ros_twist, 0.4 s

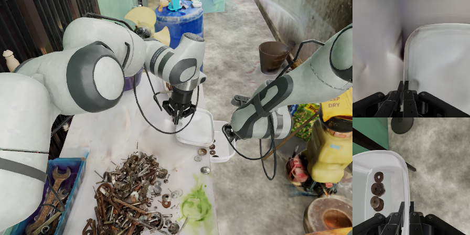R 639 -192 -50, 27 21 -94, -7 -97 -24, 10. L 661 37 47, 1 17 -99, -8 -98 -17, 4. Camera -104 45 753, 74 -1 -67, -3 -100 -3

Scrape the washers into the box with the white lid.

right_twist: {linear: {x: 0.000, y: 0.000, z: 0.000}, angular: {x: 0.00, y: 0.00, z: 0.00}}
right_gripper: {position: 0.000}
left_twist: {linear: {x: -0.001, y: 0.003, z: 0.004}, angular: {x: -0.01, y: 0.00, z: 0.00}}
left_gripper: {position: 0.000}
